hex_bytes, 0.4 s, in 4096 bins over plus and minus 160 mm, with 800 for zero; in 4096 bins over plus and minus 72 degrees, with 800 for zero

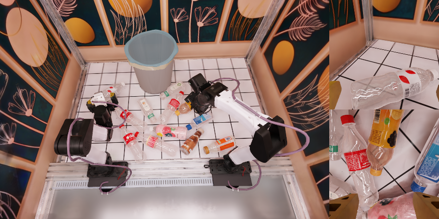R 123 790 465, -19 93 32, 69 36 -62, 55. L -361 813 536, -34 13 93, 94 -2 34, 98. Camera 952, -2 87 49, 100 3 0

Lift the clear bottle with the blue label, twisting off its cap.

5377C488D5E48AE8E3710800800800800800800000
